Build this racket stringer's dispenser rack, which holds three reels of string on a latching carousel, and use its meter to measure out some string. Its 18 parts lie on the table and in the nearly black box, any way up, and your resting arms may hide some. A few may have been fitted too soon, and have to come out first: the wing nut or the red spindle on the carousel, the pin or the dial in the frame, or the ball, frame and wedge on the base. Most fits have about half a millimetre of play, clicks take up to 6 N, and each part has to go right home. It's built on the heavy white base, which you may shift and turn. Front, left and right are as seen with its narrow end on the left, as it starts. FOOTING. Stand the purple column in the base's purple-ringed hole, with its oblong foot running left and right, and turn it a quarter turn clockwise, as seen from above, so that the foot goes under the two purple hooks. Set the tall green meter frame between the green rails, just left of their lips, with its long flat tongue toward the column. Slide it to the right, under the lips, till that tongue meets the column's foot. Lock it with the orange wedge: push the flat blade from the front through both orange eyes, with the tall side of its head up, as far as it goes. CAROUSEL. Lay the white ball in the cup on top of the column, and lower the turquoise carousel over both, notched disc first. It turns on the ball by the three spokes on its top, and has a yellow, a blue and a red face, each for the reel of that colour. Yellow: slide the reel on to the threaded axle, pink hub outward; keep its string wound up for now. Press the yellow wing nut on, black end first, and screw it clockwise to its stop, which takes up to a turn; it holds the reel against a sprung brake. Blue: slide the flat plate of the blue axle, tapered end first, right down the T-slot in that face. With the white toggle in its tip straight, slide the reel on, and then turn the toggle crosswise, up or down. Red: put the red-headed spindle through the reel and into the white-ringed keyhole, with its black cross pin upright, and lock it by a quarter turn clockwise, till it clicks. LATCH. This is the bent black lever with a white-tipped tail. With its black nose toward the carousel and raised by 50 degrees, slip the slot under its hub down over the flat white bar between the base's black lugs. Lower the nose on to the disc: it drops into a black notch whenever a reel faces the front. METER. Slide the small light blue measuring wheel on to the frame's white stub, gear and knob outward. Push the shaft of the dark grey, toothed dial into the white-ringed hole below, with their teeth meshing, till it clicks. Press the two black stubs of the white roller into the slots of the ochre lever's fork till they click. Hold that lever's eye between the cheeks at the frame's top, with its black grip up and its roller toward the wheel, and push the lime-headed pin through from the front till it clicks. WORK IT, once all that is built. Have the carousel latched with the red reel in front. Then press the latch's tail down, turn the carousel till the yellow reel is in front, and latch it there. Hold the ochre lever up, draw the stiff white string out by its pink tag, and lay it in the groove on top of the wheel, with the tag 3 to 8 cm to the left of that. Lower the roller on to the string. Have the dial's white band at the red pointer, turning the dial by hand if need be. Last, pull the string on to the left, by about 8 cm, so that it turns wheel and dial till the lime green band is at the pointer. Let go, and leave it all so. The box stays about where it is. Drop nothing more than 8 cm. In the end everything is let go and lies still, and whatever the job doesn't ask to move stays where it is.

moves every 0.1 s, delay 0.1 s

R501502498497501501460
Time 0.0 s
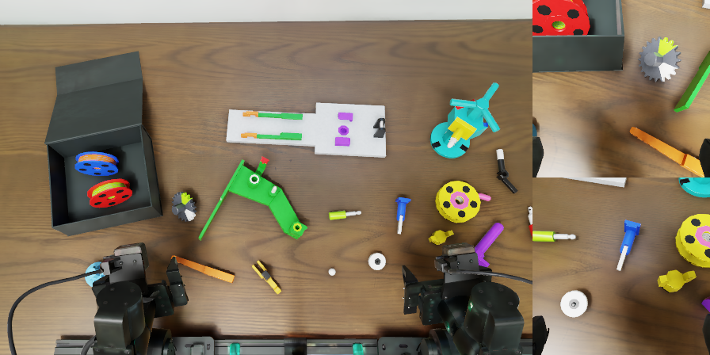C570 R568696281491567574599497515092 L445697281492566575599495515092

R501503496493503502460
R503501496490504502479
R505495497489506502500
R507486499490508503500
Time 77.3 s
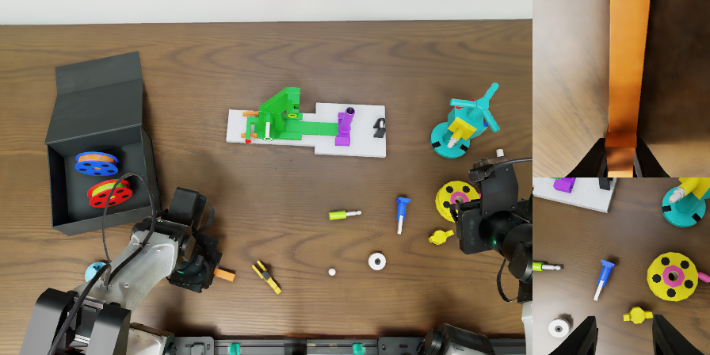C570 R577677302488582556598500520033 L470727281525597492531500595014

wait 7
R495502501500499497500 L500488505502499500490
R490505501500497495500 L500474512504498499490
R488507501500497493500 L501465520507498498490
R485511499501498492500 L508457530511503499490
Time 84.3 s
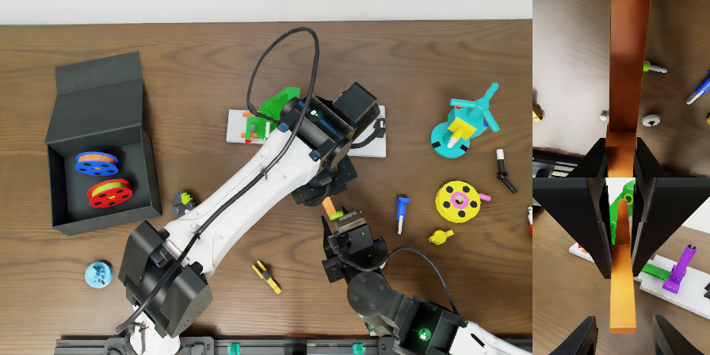C570 R525683301468531590592486537033 L521683309515599499592487538014

R496504506
R497503503
R499501501
hold
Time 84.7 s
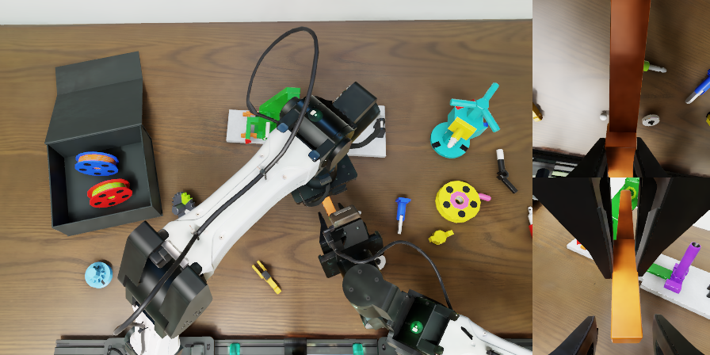C570 R524685303469533589591485538033 L521682309515599500592486538014

R499498500
R499498500
R499498500
R499498500
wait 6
R500499500500500500467
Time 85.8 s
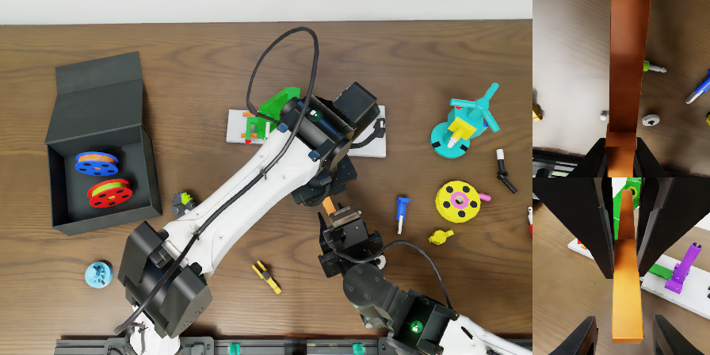C570 R524685303468533589591485538033 L521682309515599500592486538014

R500499500500500500467
R499499500500500500486
R499499500500500501486
R499499500500500500486
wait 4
L500500500500500500514
L500501500500500500514
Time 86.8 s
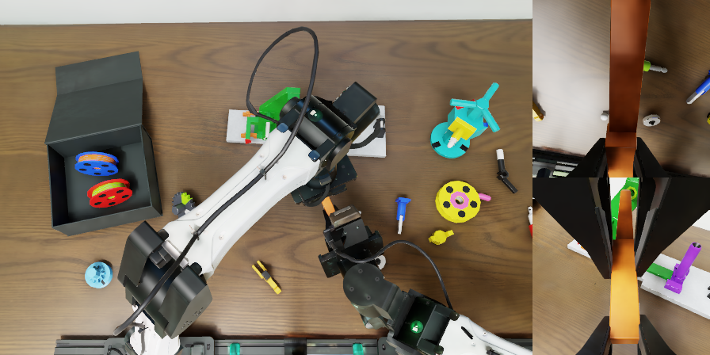C570 R524685303468533589591485538015 L521682309514599500592487538015

L500500500500500500511
hold
hold
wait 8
L497490502499499499500
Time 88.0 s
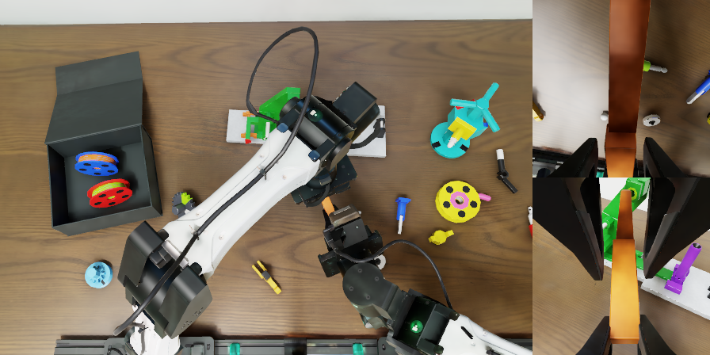C570 R524685303468533589591485538015 L521682309514599500592487538027

L493480505498497498500
L490467506500498496500
L487462507502499495500
L485462505503501495500
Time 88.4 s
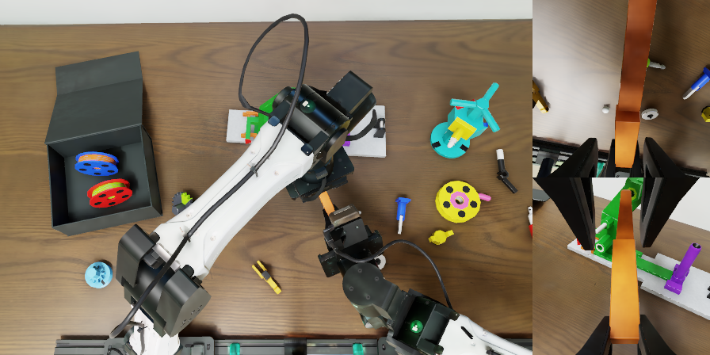C570 R524685303468533589591485538015 L518676309515599499591486540027

L477471507507505494500
L468483511509508493500
L465495509508509496500
L464498509509510497500
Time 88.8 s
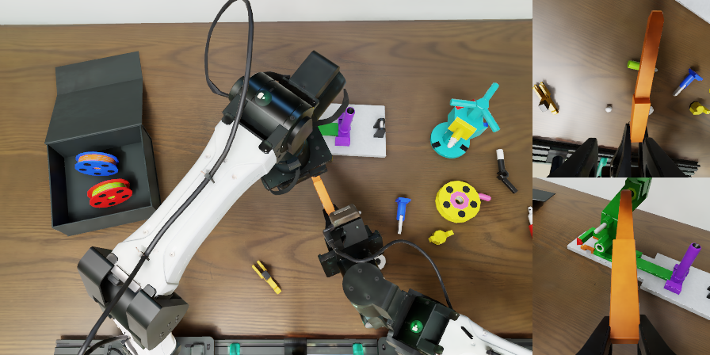C570 R524685303468533589591485538015 L509666311522597507590477537027

L464498508511512498500
L468497507511511498500
L466494504512512499500
L464495502513512501500
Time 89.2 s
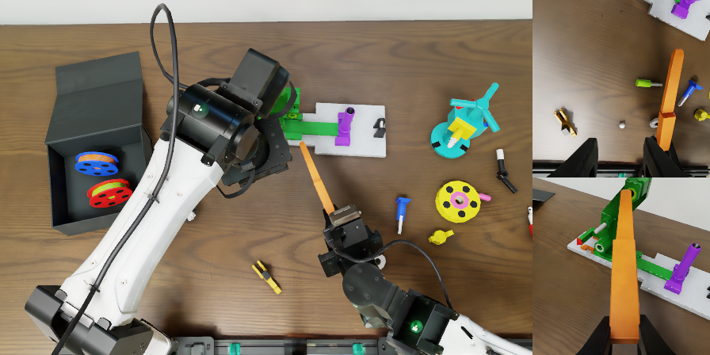C570 R524685303468533589591485538015 L499663314526595516591470529027

L466497501512511502500
R488497502499499503490 L465496499513511503500
R476494504498498505490 L463497498513511504500
R471492504498498506490 L464499498512510505500
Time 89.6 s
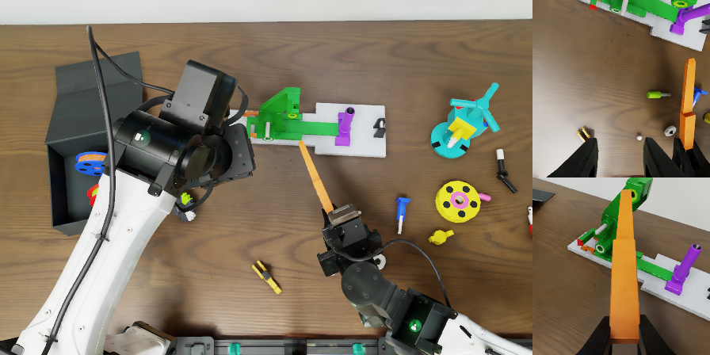C570 R524685303468533589591485538015 L487659314528591529593466516027

R470503505496500506490 L464497497513511506500
R471513507494501507490 L463497497513511508500
R474519508493502506490 L465497497512510508500
R474523508491503506490 L465496496512511509500
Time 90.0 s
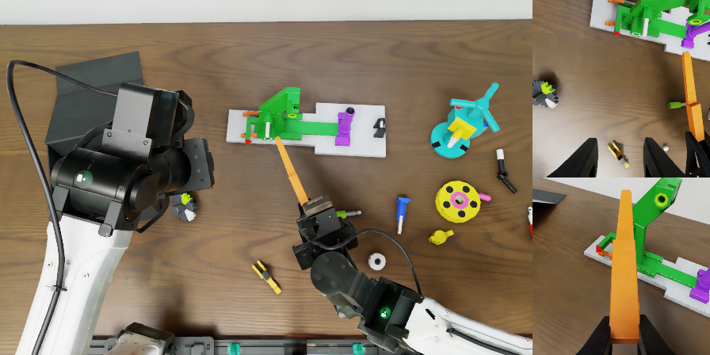C570 R513685306467535587591489539015 L474656312526587541595469506027

R472524508491503507490 L465497495512511511500
R472523507491503508490 L467498495511510511500
R475527506492503508490 L467499494511510512500
R475529505492503509490 L465501492511510513500
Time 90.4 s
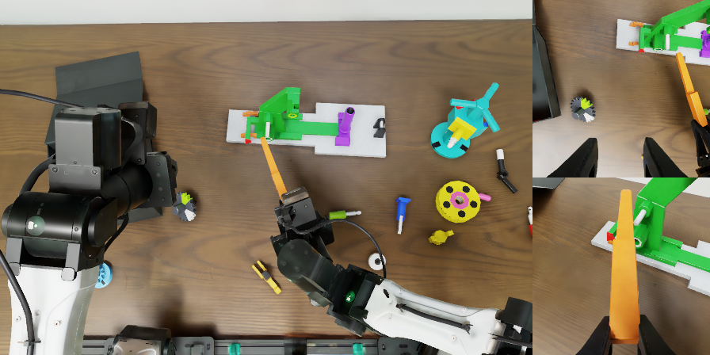C570 R505695310470543585593495536015 L459651309519582555598479496027

R478529503492503507490 L469503492509510513500
R485528502493504506490 L473514492507510512500
R489525503495505507490 L475526492506509511500
R492525504497505506490 L476533491503508509500
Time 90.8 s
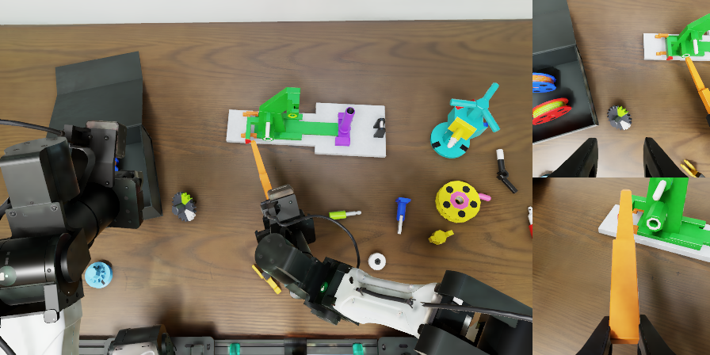C570 R499704312471547583595501532015 L448651305511576564599493491027

R495533504496507504490 L483535493502508506500
R498539504495509503490 L489535496501508504500
R500532503496508503490 L495530498499507502500
R494526505497510502490 L499519500499506500500
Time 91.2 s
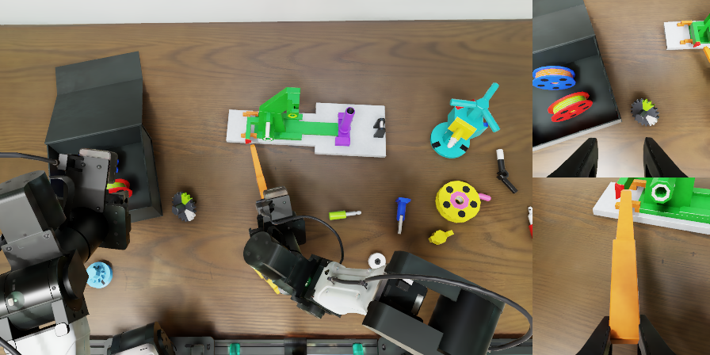C570 R497715314476550583597504526015 L441661301507575566599501488027

R488520508497512501490 L501509503499504500500
R488515507498511501490 L502506503499503499500
R490510505499512501490 L502506504
R491508504499513500490 L502506504
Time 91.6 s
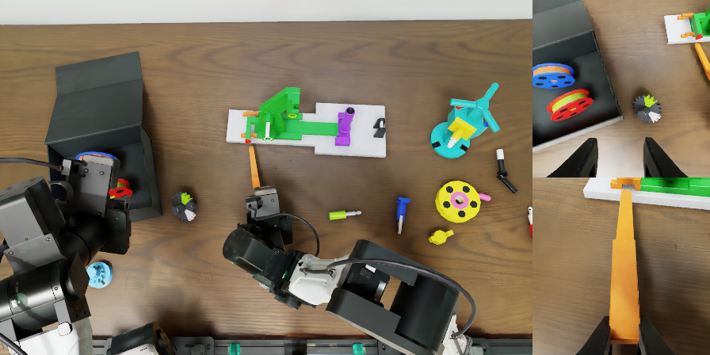C570 R492721317484554583599503516015 L440663301508575566599502486027

R492506502500511501490 L501506504
R493503501502510502490 L501507502498502499500
R495502500502509501490 L501505502
R494502500502508501490 L500503501
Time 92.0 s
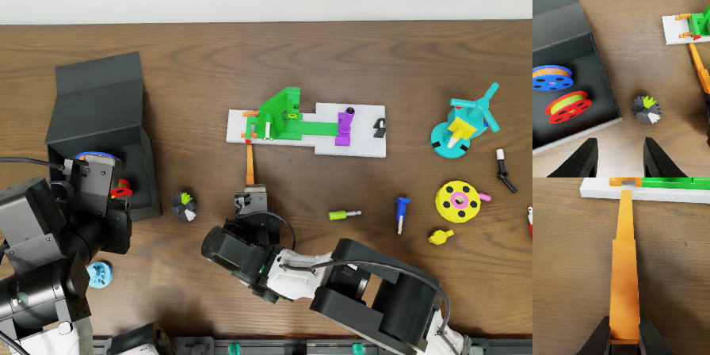C570 R488722318493555583600502507015 L441663301509574566599502485027

R495502500502507501490 L500502501
R496503499502508501490
R496504499501508500490
R496504499502508501490
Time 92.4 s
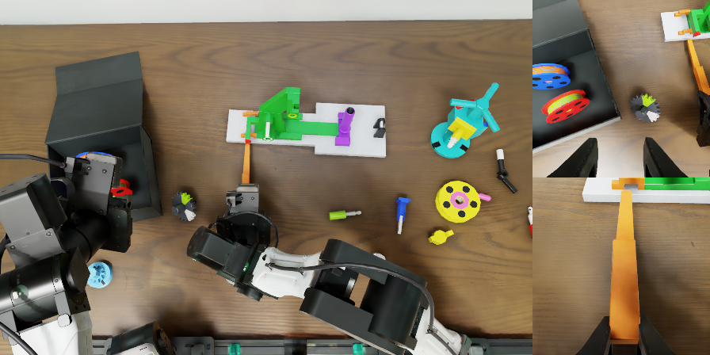C570 R485722318499555584600501501015 L441665301510575565599500484027

R498503499502506501490
R502504498502504501490
R504504498501503500490
R504505498
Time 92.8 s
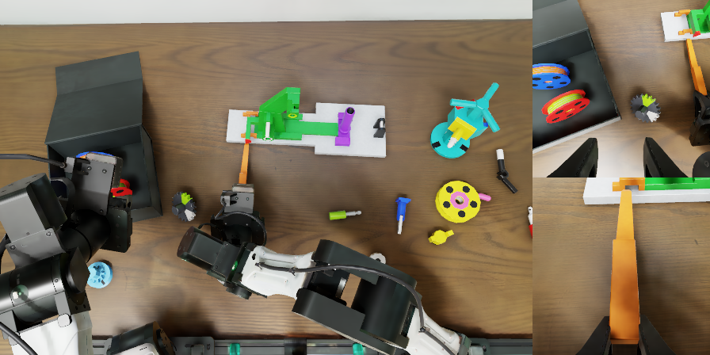C570 R484722318502554584600503496015 L441665301510575565599500484027

R503505498
R503505498
R503505497
R502502498
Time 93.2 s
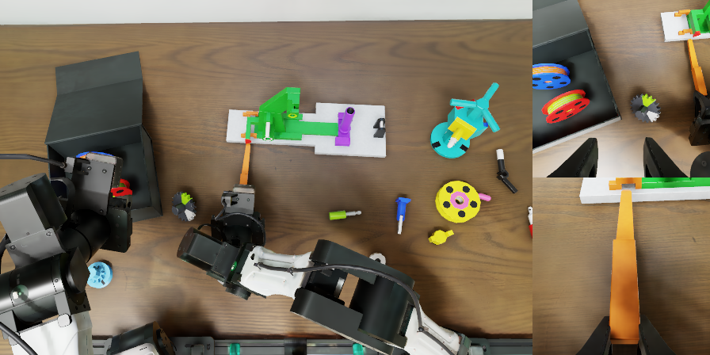C570 R484723318503554584600503495015 L441665301510575565599501484027

R502501499
R502501500
R502502500
R502502499
R502502499
R502501499
R501501499
R501501500
R501501499
R501501500
R501501500
R501501500
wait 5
R502502503
R502502506501499499490
R501502507
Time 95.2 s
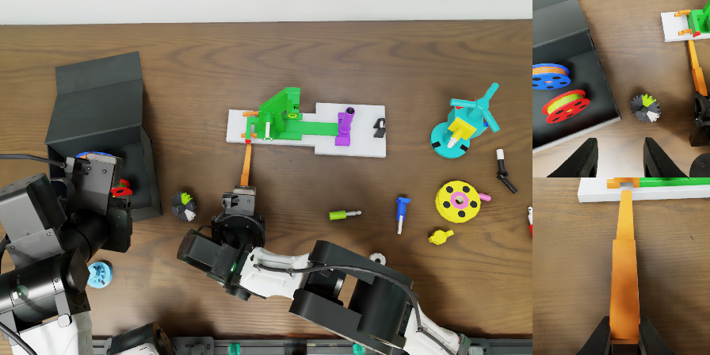C570 R484723318503553585600503494015 L441665301510575565599501484027

R502503508
R504503510
R505503511500499498490
R504503508
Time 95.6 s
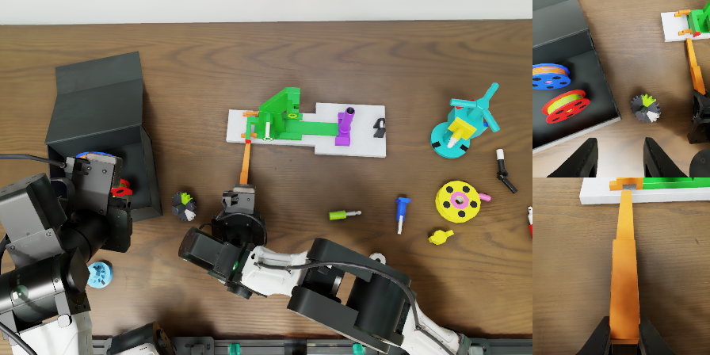C570 R484724320503552585600503495015 L441665301510575565599501484027

R502502505
R501502503
R500501503
R500501503
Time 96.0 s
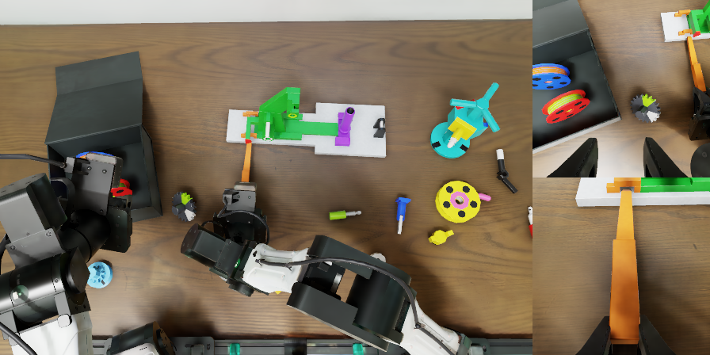C570 R485724321503552585600501496015 L441665301510575565599501484027

R500501503
R500501502
hold
hold
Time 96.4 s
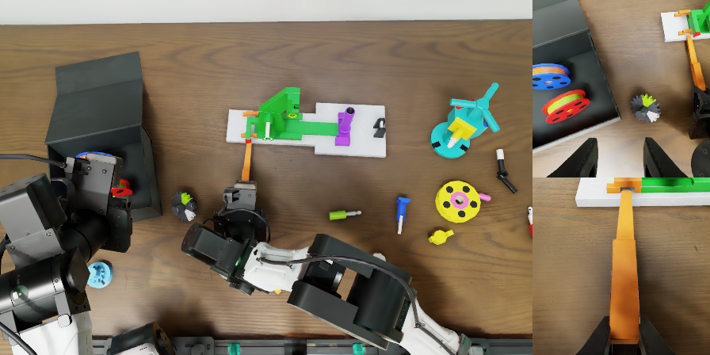C570 R485724321503552585600501496015 L441665301510575565599501484027

hold
hold
hold
R501501503
R502501505500501501490
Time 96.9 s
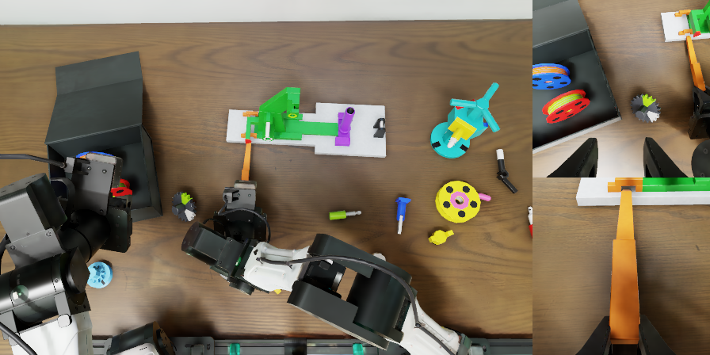C570 R485724321502553585600501496015 L441665301510575565599501484027

R503501504
R502501502
hold
hold
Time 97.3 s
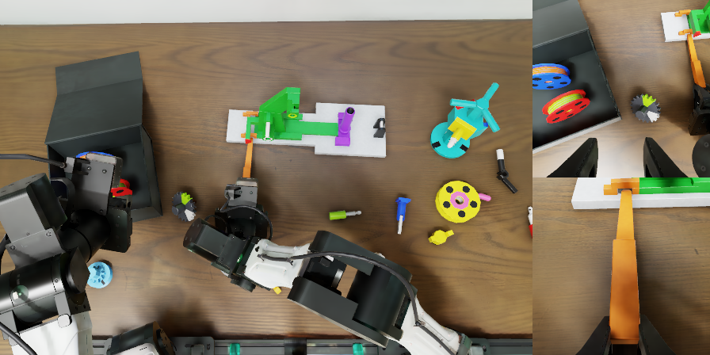C570 R486724323503553585600502495015 L441665301510575565599501484027

hold
R493494505501500502490
R487487511503500504490
R485485514503500505490
R484484515503500505490
R490487511503500504490
